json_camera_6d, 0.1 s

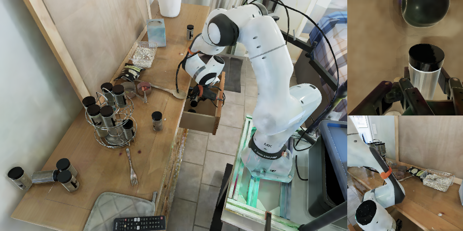R 130 -94 1379, -29 57 77, -94 -31 -13, 43. Camera 1074, 0 -64 -77
{"arm": {"position": [0.130, -0.094, 1.379], "rotation": [-0.162, 0.761, -0.628, -0.944, -0.306, -0.127], "gripper": 0.043}}

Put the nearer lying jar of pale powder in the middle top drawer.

{"arm": {"position": [0.130, -0.094, 1.384], "rotation": [-0.169, 0.775, -0.609, -0.949, -0.294, -0.111], "gripper": 0.008}}
